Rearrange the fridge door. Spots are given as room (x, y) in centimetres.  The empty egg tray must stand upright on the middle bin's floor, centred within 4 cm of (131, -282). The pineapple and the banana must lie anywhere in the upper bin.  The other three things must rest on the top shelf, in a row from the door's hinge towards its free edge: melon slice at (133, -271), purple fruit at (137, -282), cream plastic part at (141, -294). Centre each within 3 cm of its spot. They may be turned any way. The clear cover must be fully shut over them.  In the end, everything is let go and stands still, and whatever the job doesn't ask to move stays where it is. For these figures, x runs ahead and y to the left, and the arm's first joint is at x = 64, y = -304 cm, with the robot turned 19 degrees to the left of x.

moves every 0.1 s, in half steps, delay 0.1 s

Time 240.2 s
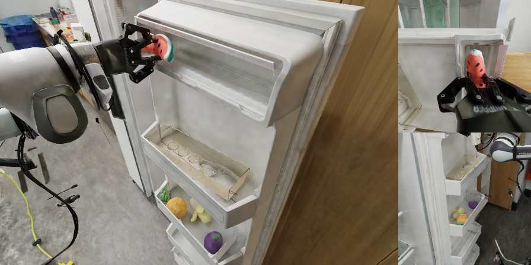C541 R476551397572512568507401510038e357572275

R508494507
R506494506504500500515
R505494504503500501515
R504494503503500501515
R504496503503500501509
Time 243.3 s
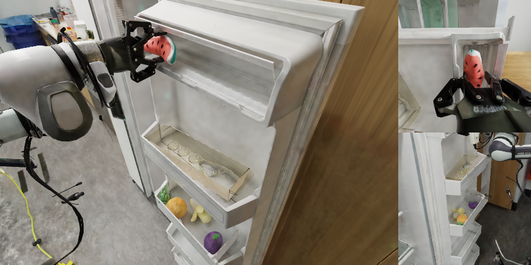C541 R477550398572511569507401508058e359572275

R492502506
R485502515
R481500519
R478498523
R476498524
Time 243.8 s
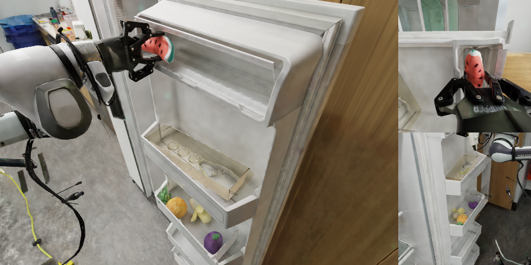C541 R475550400572511569507401508054e359572276

R476498527
R477498526
R484498517
R488498515
R490498512
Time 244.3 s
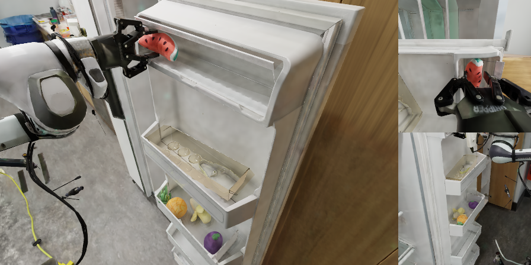C541 R470551405571511569507401508054e358572277

R490498512
R493494508
R493494508
R492494511
R495494507
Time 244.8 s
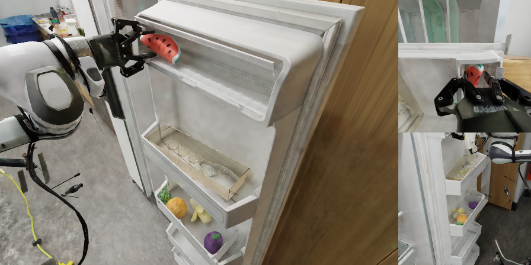C541 R468551407571512569508401509054e358573277

R498494505
R501494502
R503492501
R503492501
R502492499
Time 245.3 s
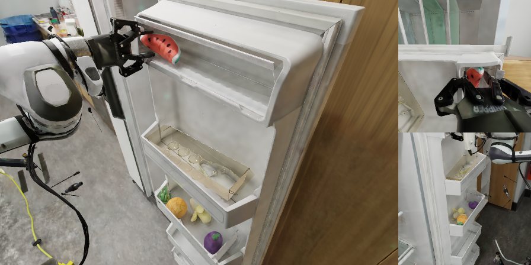C541 R467552408572512569508401509054e358573277

R502492499
R504492498
R502494499
R502496499
hold
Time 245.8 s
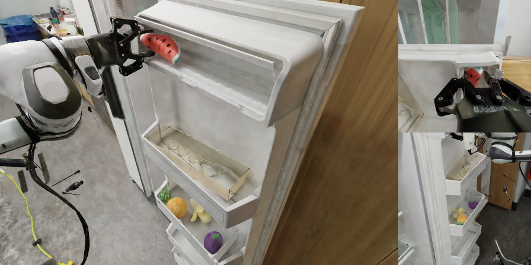C541 R467551408572511568508401508054e358573277

hold
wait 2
R496500497
R492500493
R484498486
R478498480
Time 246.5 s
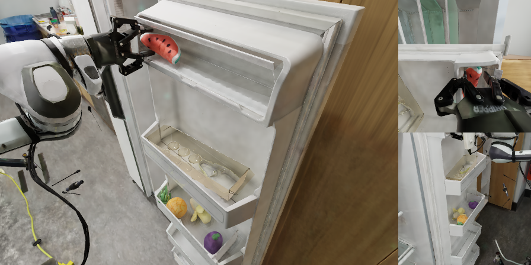C541 R467550408573511568508401507054e358573277

R467500472
R462500466
R460500458
R462500454
R467502454
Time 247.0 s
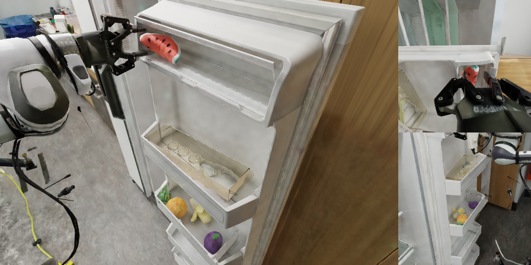C541 R462549405573512568509401508054e351572276

R477504465
R482506466
R489506470
R490504469
R490504469
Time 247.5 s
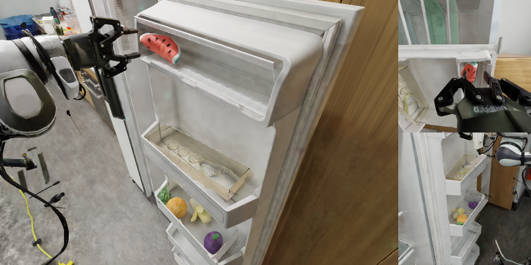C541 R459549400573512567509401508054e345571274

R489504470
R487504471
R490504476
R492504481
R495504487
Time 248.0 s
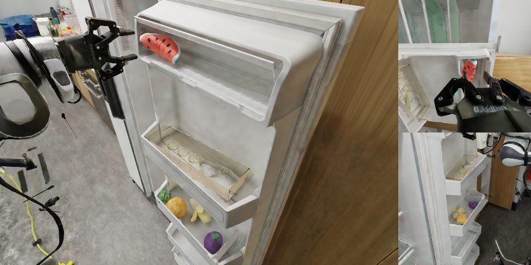C541 R458548397573512567509401508054e343571272

R496506488
R499506489
R499504489
R499502494
R498500496
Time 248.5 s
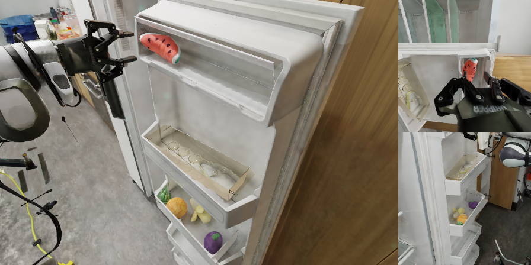C541 R457549396573511568508401508054e342571271

hold
hold
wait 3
R505500518
R509502534
R517504550
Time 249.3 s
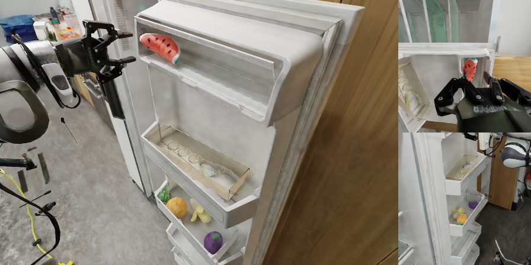C541 R457549396572511568507401508054e342571271

R526500558
R540496558
R550492553
R554486542506500503500
R551482536506500503500
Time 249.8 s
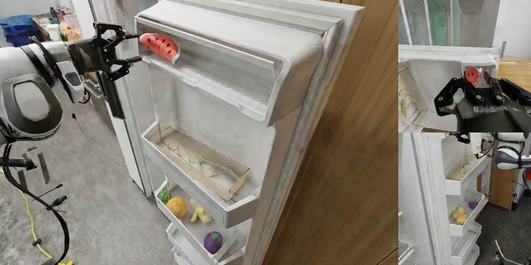C541 R459553405572512568506401511054e346572277

R544480527506500503500
R536486522505502504500
R530488514505502504500
R523488510505502504500
R518488504505502504474
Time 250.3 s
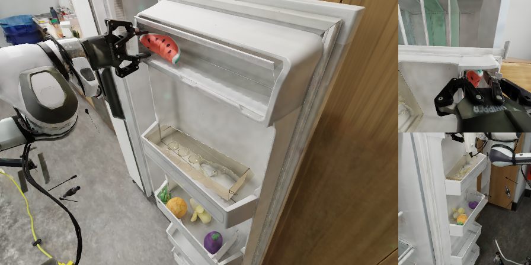C541 R464552409572510569505401510054e354573279

R516490501503504505474
R513488500503504505476
R512486498505504504486
R509484500504502503495
R506490499
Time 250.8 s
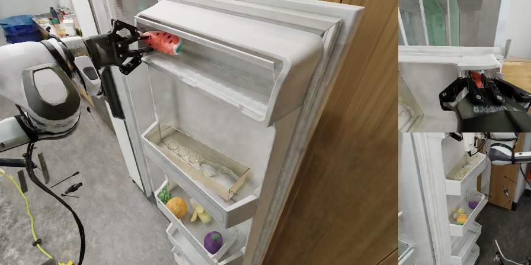C541 R465552410572511569507401509028e357573279

R504494500
hold
hold
hold
hold
